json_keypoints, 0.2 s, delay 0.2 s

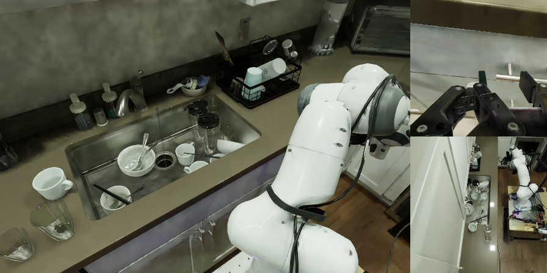R 247 -657 -53, 74 1 -67, 7 -99 7, 45. Camera -89 264 705, 61 -40 -69, -55 -83 0
{"arm": {"points": [158.7, -657.2, 27.9, 244.9, -624.1, -55.4, 249.7, -688.9, -50.8]}}

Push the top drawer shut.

{"arm": {"points": [159.4, -659.8, 26.8, 245.4, -626.9, -56.8, 250.1, -691.8, -52.0]}}
